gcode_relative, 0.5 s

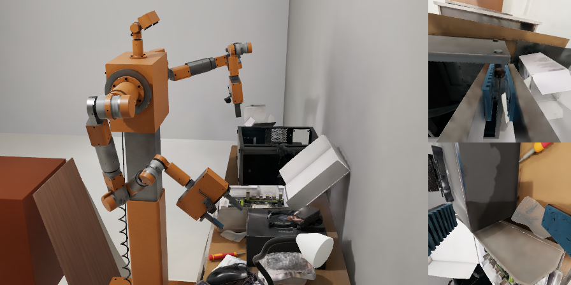R 381 -399 103, 77 -1 -64, -64 1 -77, 88. L 370 275 253, 11 3 -99, -15 99 1, 10. Camera 473 -1775 862, -10 93 -34, 99 10 0

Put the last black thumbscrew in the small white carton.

T2 G91 G1 X77.8 Y106.7 Z-26.8 A-1.0 B4.5 C5.5 S0.0
